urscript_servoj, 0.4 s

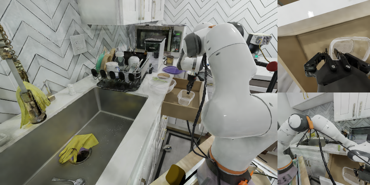R joints -27 49 -21 -87 22 133 -77, 503 -488 -143, -1 0 -100, -35 94 1, 34. Camera -62 405 425, 72 -48 -51, -55 -83 0
servoj([-0.4694, 0.8514, -0.3601, -1.5270, 0.3804, 2.3133, -1.3468])
rq_move(157)

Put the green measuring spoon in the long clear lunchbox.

servoj([-0.4729, 0.8513, -0.3565, -1.5272, 0.3915, 2.3201, -1.3623])
rq_move(158)
